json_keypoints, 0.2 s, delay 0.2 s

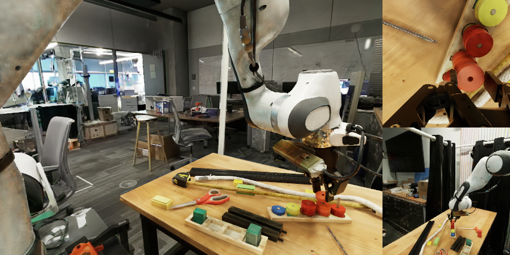R 681 -131 78, 25 -3 -97, 45 89 9, 35. Camera 58 -301 387, 64 74 -20, 76 -65 -2
{"arm": {"points": [650.2, -126.9, 194.4, 668.2, -155.8, 76.0, 693.2, -106.5, 80.8]}}

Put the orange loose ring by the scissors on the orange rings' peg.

{"arm": {"points": [651.7, -127.0, 188.3, 677.9, -140.3, 71.5, 686.9, -122.5, 73.2]}}
